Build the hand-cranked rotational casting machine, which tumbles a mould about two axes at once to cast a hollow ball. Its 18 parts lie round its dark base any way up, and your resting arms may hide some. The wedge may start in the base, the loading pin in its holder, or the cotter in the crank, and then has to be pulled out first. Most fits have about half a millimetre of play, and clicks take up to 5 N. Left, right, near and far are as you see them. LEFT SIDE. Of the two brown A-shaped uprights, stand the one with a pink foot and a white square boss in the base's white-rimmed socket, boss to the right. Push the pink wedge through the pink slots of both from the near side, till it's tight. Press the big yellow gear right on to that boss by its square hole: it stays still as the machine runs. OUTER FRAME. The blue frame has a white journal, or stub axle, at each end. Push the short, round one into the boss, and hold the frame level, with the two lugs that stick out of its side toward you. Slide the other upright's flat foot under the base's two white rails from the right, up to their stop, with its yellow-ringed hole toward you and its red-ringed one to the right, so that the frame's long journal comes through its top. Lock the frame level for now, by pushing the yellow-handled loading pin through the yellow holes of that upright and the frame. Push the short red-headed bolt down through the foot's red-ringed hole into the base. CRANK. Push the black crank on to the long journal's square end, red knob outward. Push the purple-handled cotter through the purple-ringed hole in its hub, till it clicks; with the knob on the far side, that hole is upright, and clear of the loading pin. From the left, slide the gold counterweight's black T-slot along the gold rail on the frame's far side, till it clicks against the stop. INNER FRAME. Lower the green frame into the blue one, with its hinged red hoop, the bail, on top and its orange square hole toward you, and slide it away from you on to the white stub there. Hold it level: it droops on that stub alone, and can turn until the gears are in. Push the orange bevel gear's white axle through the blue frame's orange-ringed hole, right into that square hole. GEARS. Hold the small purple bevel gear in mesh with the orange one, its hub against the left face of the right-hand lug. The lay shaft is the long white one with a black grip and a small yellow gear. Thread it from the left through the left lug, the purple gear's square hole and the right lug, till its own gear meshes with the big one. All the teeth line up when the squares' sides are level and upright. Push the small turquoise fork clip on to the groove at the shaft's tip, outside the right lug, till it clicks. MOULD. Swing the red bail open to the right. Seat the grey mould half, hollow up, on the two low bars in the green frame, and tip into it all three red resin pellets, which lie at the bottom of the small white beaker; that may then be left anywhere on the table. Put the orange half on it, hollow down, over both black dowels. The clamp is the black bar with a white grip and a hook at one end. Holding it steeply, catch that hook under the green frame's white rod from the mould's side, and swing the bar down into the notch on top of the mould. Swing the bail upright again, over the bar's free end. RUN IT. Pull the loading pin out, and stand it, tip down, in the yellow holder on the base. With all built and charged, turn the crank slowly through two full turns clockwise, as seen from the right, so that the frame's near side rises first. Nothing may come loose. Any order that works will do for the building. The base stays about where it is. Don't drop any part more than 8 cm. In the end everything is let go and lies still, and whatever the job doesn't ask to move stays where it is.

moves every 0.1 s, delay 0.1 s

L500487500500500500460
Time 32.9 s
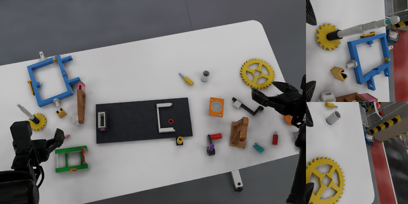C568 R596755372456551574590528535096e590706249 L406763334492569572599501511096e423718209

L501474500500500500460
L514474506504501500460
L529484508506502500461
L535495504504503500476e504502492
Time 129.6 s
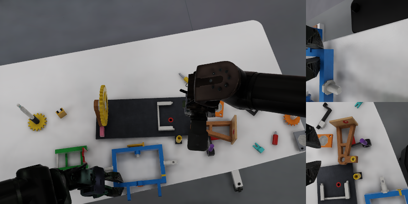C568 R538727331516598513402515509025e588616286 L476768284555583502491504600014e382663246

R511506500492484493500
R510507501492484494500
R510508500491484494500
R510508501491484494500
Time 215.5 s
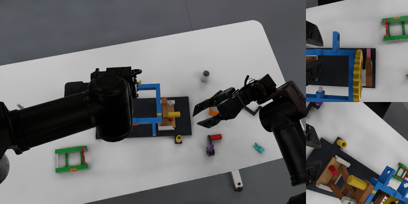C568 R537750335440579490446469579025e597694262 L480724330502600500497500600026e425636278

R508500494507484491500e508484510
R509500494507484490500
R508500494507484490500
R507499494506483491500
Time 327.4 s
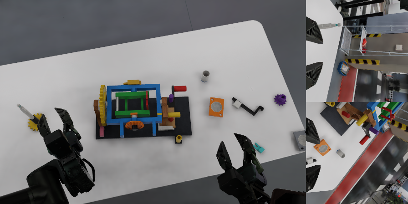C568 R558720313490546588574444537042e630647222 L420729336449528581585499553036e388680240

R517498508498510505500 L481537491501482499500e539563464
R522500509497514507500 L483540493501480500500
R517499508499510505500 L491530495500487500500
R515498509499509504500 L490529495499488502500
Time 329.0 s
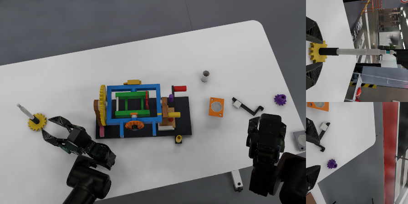C568 R591726329538558572593477471042e629650237 L405763337414520548549500587037e433714235

R521518518502518505500
R518523518502518505500
R516526519503518504500 Le505502497
R512529519503517503500 Le505502497
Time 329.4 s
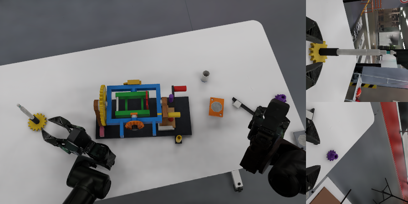C568 R599734337551559562583486445042e624651253 L405763337414519548549500587037e433714235

R510531519503517502500 L500502498
R505521513503511501500
R505521513503509501500
R509526516503513502500
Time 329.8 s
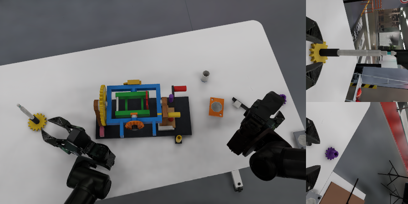C568 R603744343561558553570492429042e614656269 L405763336414520548549500587037e434714234

R506523516503511501500
R506522516503509500500
R509522514503509501500
R508519513503508501500
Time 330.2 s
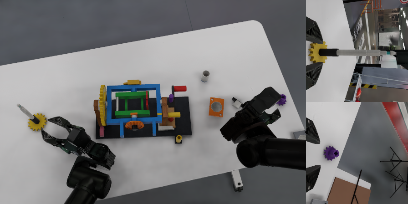C568 R606753350568557545558496418042e605663276 L405763336414519548549500587037e434714234

R507516510502506500500
R505513508502505500500
R503509505502503500500
R504506504
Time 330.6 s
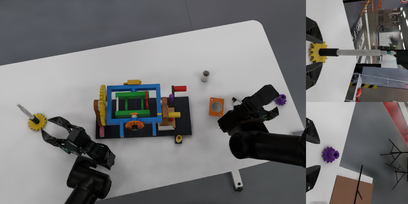C568 R609759354572556541551499414042e600669279 L405763336414519548549500587037e434714234

R505506503
R506505503e496499504
R505505502e496498504
R505502504
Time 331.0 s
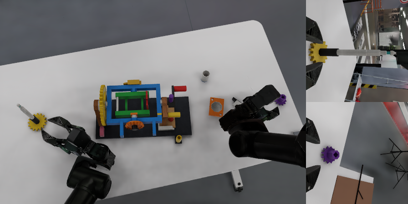C568 R611761355572557541550499413042e598670280 L405763336414519548549500587037e434714234

R505503504
R503503502
R501502500
hold
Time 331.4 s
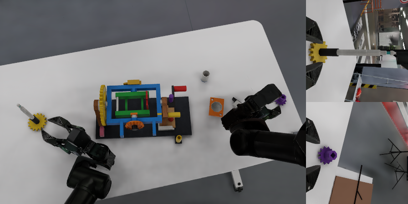C568 R613762356572556541550500413042e598670280 L405763336414519548549500587037e434714234

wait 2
R508506504 L491502505
R515509507 L483504509
R518509506 L480504509
R512506504 L486502506
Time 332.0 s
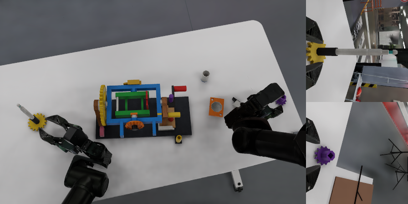C568 R616764358572556541550500414042e597671280 L401764339415519548549500587037e434714236

R508505504 L489501505
R507505504 L490502505
R505504503 L492501504
R505504502 L493501503
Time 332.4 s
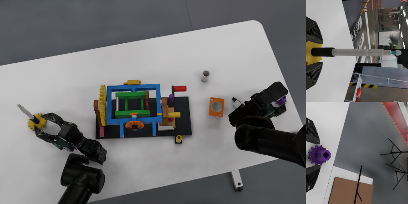C568 R620767360572556541550500413042e597672280 L397765341415519548549500587037e434713238

R504504503 L492501503
R506504502 L492501503
R504503502 L493501503
R504503502 L494501502
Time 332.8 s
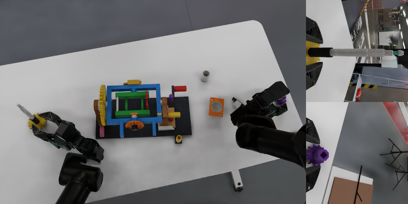C568 R622768361572556541550500413042e596673280 L395765342415519548549500587037e435712239

R503503502 L494501502
R502502501 L496500501
L498499500
R500500500500500500468 L499499500500499500470
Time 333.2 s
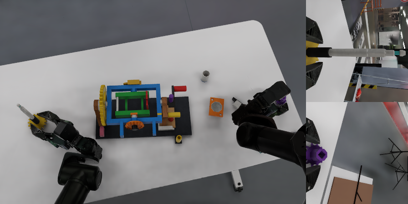C568 R623769362572556541550499413042e595674280 L394766343415519548549500587037e435711240

R500500500500500500468 L498500500500499500470e498497504
R500500500500500500475 L498500500500499500478
R500501499500500500489 L499499501500500501489
R500501499500500500489 L499500499500499500489
